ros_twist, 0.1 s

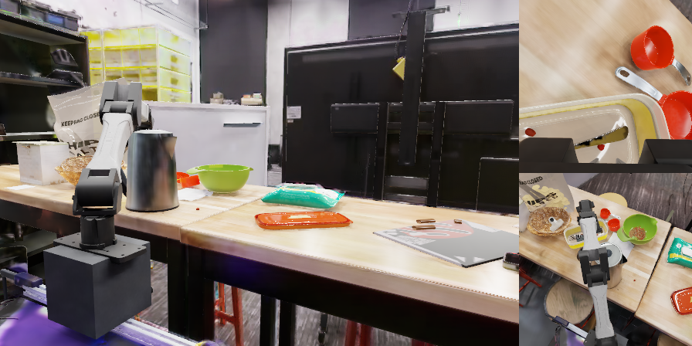R 490 295 41, 54 12 -83, 58 -77 27, 19. Camera -469 -600 252, 88 45 -14, 46 -89 2

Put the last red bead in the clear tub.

twist: {linear: {x: -0.034, y: -0.061, z: 0.143}, angular: {x: 0.05, y: 0.12, z: -0.07}}
gripper: {position: 0.019}
